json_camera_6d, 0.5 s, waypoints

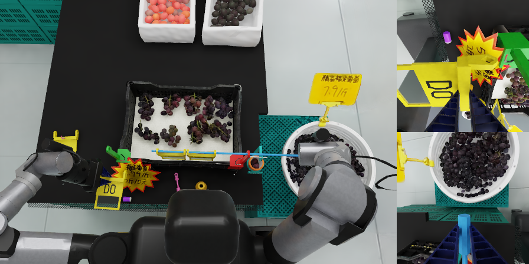R 417 90 1105, 31 9 95, -3 100 -9, 17. L -348 185 1150, 35 32 88, 8 -95 31, 16. Camera 1394, 2 -29 -96
{"right": {"position": [0.417, 0.090, 1.105], "rotation": [0.952, 0.003, -0.307, -0.031, 0.996, -0.085], "gripper": 0.017}, "left": {"position": [-0.348, 0.185, 1.150], "rotation": [-0.934, 0.043, 0.355, 0.075, -0.947, 0.313], "gripper": 0.016}}

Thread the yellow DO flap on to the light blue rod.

{"right": {"position": [0.417, 0.091, 1.105], "rotation": [0.952, 0.004, -0.307, -0.031, 0.996, -0.085], "gripper": 0.000}, "left": {"position": [-0.258, 0.105, 1.103], "rotation": [-0.961, 0.030, 0.274, 0.054, -0.954, 0.294], "gripper": 0.000}}
